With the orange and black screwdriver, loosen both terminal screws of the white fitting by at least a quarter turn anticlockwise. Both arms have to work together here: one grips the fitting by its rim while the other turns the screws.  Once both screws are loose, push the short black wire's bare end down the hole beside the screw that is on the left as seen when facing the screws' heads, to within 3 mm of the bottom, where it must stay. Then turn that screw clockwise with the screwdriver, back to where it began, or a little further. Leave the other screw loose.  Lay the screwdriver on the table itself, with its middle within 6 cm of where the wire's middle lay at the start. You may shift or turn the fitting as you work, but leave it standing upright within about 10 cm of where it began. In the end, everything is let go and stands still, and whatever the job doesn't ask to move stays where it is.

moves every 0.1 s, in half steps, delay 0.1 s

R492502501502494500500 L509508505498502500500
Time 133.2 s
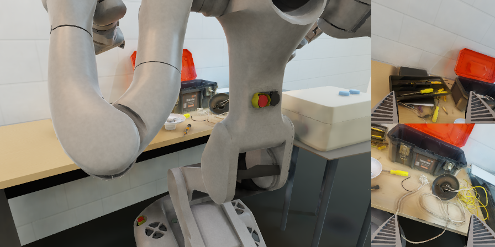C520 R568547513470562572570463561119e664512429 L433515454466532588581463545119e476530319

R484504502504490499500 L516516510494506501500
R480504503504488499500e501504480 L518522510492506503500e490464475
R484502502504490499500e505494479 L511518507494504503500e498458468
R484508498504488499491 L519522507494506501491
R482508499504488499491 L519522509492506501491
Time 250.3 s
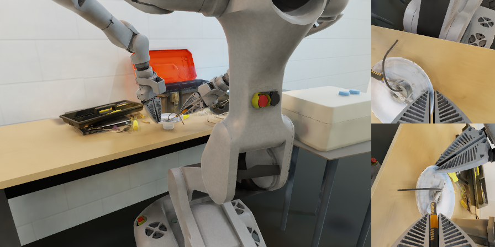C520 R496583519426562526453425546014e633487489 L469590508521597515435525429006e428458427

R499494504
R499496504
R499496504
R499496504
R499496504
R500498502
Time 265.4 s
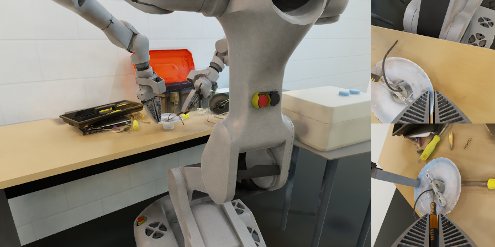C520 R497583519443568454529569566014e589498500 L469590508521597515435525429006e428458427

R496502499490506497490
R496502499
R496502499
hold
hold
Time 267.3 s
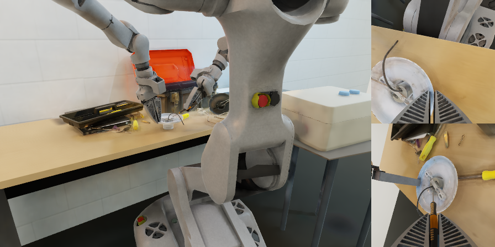C520 R501579521442570458537568563014e594495500 L469590508521597515435525429015e428458427

R517490520516514498490 L498488498
R510494527522520497490 L495476497
R513492522518514497490 L496480499
R513494518514510500490 L494478497500500500506
R505492520514512500490 L493474495500500500506
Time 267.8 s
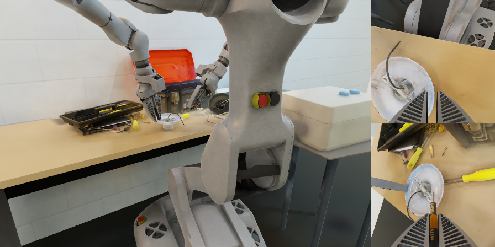C520 R504579525440576475546558567014e611492499 L469586507521597515435525429018e428456425

R507492521516514500490 L491468495
R505490520514512500490 L493472495
R504490518512512500490 L491472495500500500516
R504490518512512500490 L489472493500500500516
R504490518514512500490 L489470491500500500509
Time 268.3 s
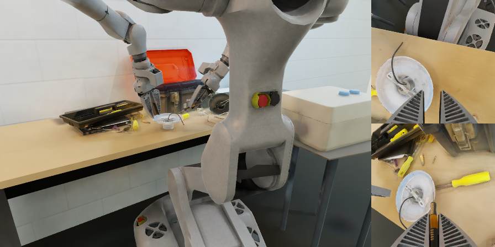C520 R506579528440579489554551568014e620491496 L467581506521597515435526429031e426454422

R503490520514512500490 L489470491
R502490516510508501490 L489476493
R504492518512510498490 L489476493500500500513
R505494522518514497490 L489474491500500500513
R505494522520516499490 L487470492500500500507
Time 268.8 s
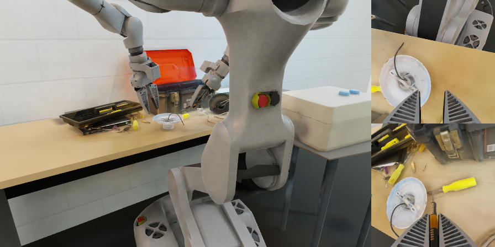C520 R507579533441581506562540568014e627491493 L464574504521597515434526429046e425451417

R506496511510512501490 L491480493e492502485
R508504513512514498490 L495492497e493506491
R511510523520518497490
R508508515516514498490 L495502497
R510510517516516498490
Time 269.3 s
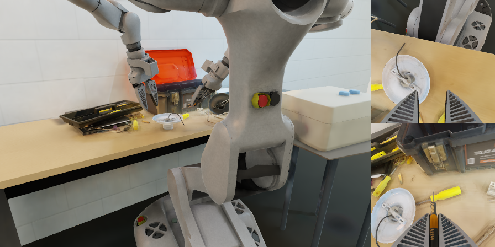C520 R509579537444580523570531565014e632493489 L464572503522596515435526429046e424451415

R514510524522518497490
R510510515516516498490
R508510515516516498490e505530489
R511512523522518497490e501536490
R509518509516514498490
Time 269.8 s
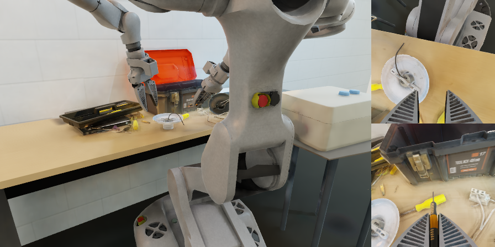C520 R512581544451575544580518558014e634497487 L463571503521597515435526429046e424451415

R509516509514516498490
R509512519520518497490
R503512510516514498490
R500520502514512498490
R501524504516514498490
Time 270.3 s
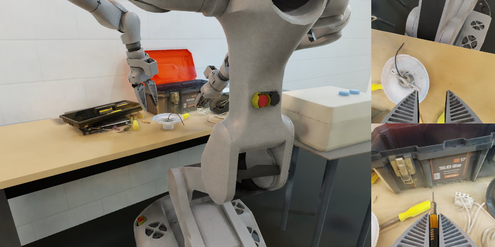C520 R514584549460568561588508548014e632504487 L463571503521597515435526429046e424451415

R500530498514514498490
R500522498510510499490
R499522496506506499490
R493504509508506501490
R485488520510506503490e417402568
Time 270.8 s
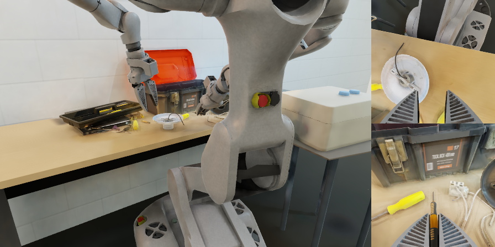C520 R518596545469565569592502540014e623504491 L463571503521597515435526429046e424451415

R474468530515504504490e413416557
R471470522513502504490
R481490509508502503490
R489498508506502501490
R491498505
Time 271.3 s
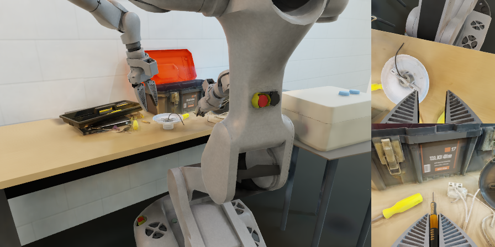C520 R516594548471560574593500537014e608492500 L463571503521597515435526429046e424451415

R497500505504502499490
R501504504e461478510
R491496505
R491496505
R499502504
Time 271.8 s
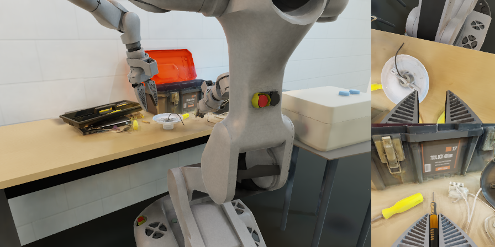C520 R515596549472559576593499536014e600489501 L463571503521597515435526429046e424451415

R500504502e468480504
R500506500e460474506
R486492504
R488494504
R499500504
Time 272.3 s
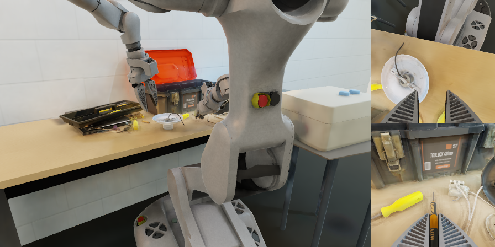C520 R515597549472559576593499536014e595487502 L463571503521597515435526429046e424451415

R500502502e472484502
R500504502e466482503
R488496502
R492498501
R501502504
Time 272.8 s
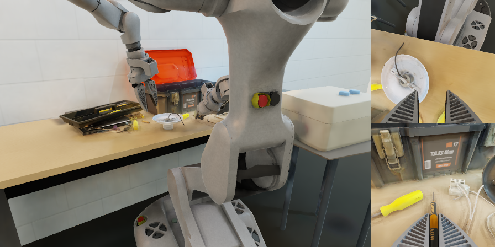C520 R515598549472559576593499536014e591485502 L463571503521597515435526429046e424451415

R500504502e480490499
Re476488499
R500500500
R500500500
hold
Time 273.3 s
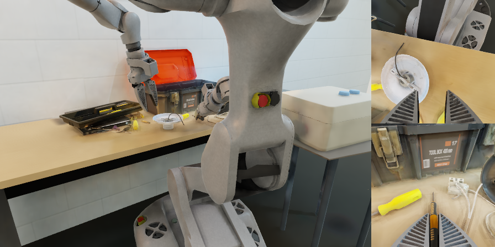C520 R516599549472559576593499536014e591485502 L463571503521597515435526429046e424451415

hold
hold
R500498500500500500514
R500498500500500500514
R502498502500500500513
hold
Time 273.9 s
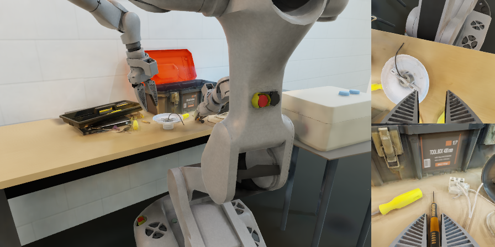C520 R516599549472559576593499536024e591485502 L463571503521597515435526429046e424451415

hold
hold
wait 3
R501494494
R503488490
R505478489
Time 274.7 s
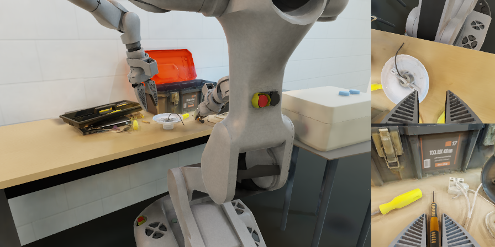C520 R516598548471559576593499536025e590484502 L463571503521597515435526429046e424451415

R505474489e480466501
R503478492e476468499
R495474491500500500508
R499472492500500500508
R503470494500500500505
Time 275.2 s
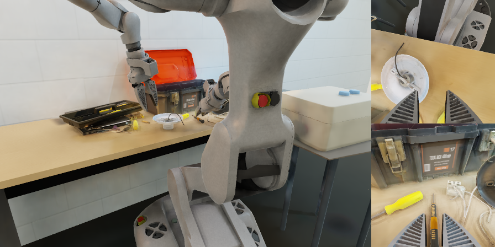C520 R517593545472559576593499536029e588478502 L463571503521597515435526429046e424451415

R503468494
R505474495e481468497
R504474497502502500511e479466497
R497468494502500500511
R501468494500500500507
